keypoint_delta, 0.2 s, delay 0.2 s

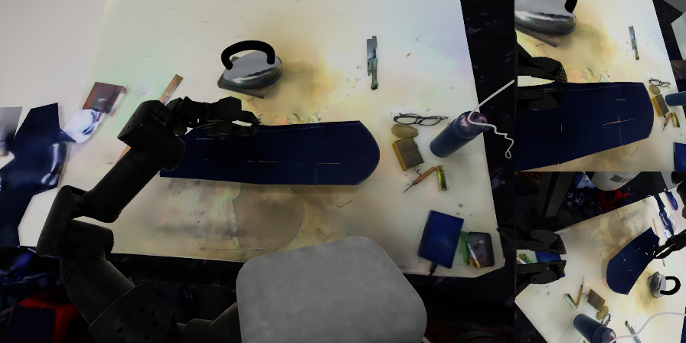R 369 633 47, -65 71 26, 54 19 82, 9. L -145 728 357, 56 81 20, -5 27 -96, 9. Camera 854, -18 94 28, 98 19 0

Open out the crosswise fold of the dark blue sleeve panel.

R500500500497499496502501504 L501509505502498508501503490
